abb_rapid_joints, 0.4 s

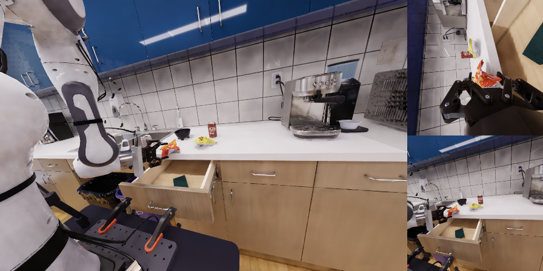R joints 23 26 11 -149 -115 98 82, 484 63 219, 84 -51 -18, -15 10 -98, 73. Camera -11 -343 464, 89 33 -30, 30 -94 -14
MoveAbsJ [22.5,26.4,11.2,-149.4,-115.1,97.6,82.3], vmax, fine, tool0;
g_MoveTo 73.5;

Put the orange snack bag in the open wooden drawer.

MoveAbsJ [21.5,26.8,11.1,-148.2,-115.2,99.9,81.0], vmax, fine, tool0;
g_MoveTo 74.1;
